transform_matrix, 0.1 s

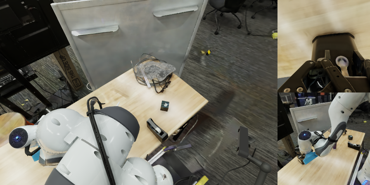R 521 182 104, 36 -11 -93, 30 95 0, 42. Camera 7 -6 946, 42 -35 -84, -64 -77 0
matrix: -0.883 0.300 0.360 0.521 0.278 0.954 -0.112 0.182 -0.377 0.001 -0.926 0.104; gripper: 0.042

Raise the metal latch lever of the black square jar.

matrix: -0.883 0.301 0.360 0.526 0.280 0.953 -0.113 0.181 -0.377 0.001 -0.926 0.104
